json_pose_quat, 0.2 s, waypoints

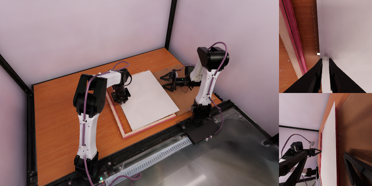R 322 -274 60, 60 76 -24, -1 -29 -96, 87. L 309 25 26, 6 -5 -100, -3 -100 4, 15. Camera -250 178 782, 59 -29 -76, -44 -90 0
{"right": {"position": [0.322, -0.274, 0.060], "rotation": [0.565, -0.762, 0.195, -0.250], "gripper": 0.087}, "left": {"position": [0.309, 0.025, 0.026], "rotation": [0.022, 0.999, -0.013, 0.030], "gripper": 0.015}}

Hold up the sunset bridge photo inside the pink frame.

{"left": {"position": [0.308, 0.026, 0.019], "rotation": [0.016, 0.999, -0.014, 0.025], "gripper": 0.014}}
